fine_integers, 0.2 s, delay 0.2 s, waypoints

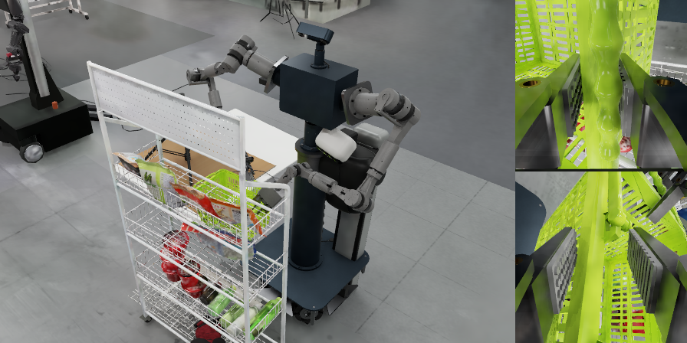R 115 -232 -148, 37 81 -45, 71 7 70, 34. L 236 -80 -168, 4 -53 -85, -8 84 -53, 19. Camera 1488 1054 1192, -61 -55 -56, -67 74 0
11542,-23175,-14792,-13273,-22033,-15730,3401,23621,-8012,-16833,-1343,30026,-8620,1908

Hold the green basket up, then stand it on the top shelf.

11366,-23319,-14937,-13545,-21853,-15635,4040,23591,-8081,-16758,-1224,30032,-8722,0
